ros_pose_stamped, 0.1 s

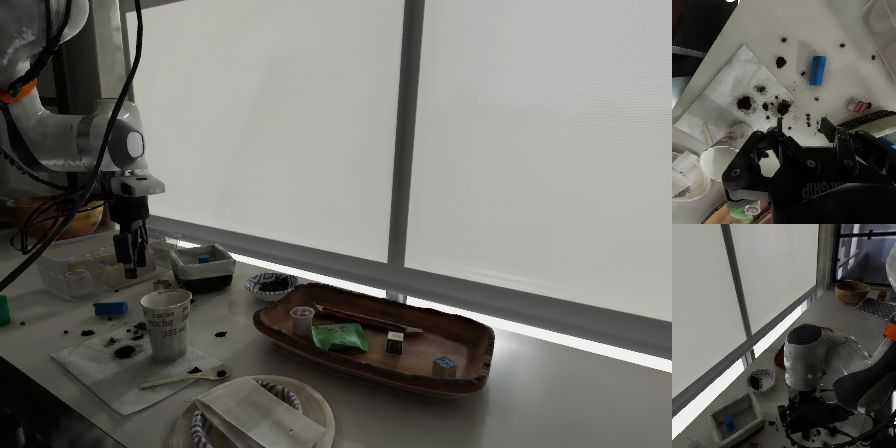R 432 287 127, 3 0 -100, 73 68 2, 64. Camera -5 -461 419, 84 49 -23, 51 -86 3
pose: {position: {x: 0.4322, y: 0.2874, z: 0.1270}, orientation: {x: 0.399, y: 0.917, z: 0.005, w: 0.012}}
gripper: {position: 0.0643}

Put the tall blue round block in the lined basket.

pose: {position: {x: 0.4189, y: 0.3732, z: 0.0962}, orientation: {x: 0.429, y: 0.903, z: -0.001, w: 0.000}}
gripper: {position: 0.0640}
